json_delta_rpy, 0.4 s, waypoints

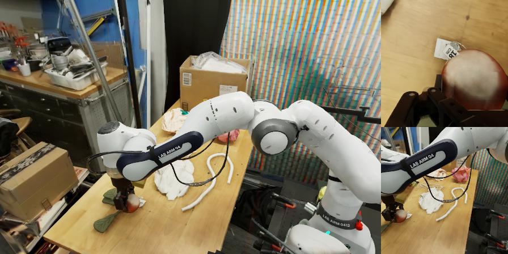R 666 366 41, -2 0 -100, -42 91 0, 69. Camera 125 773 784, 46 -71 -54, -84 -54 0

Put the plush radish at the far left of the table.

{"arm": {"position": {"x": 5.4, "y": 5.8, "z": -7.5}, "rotation": {"roll": 0.0, "pitch": -0.8, "yaw": -0.5}, "grip": 1.00}}
